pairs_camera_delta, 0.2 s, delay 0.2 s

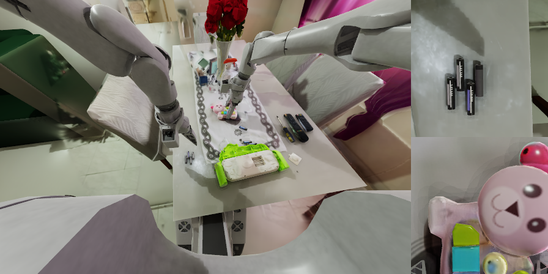R 144 -166 755, -16 52 84, 0 -85 53, 85. L -108 34 528, 1 52 85, -100 8 -4, 118. Base. Head 0 58. Camera 588, -1 -52 -85

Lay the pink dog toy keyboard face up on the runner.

R: position x=-1 y=-3 z=-10 rotation rx=-0.1 ry=-0.2 rz=-0.3 grip=-5 | L: position x=+0 y=+0 z=+0 grip=+2 | base forward=+0 left=+0 turn_left=+0.0
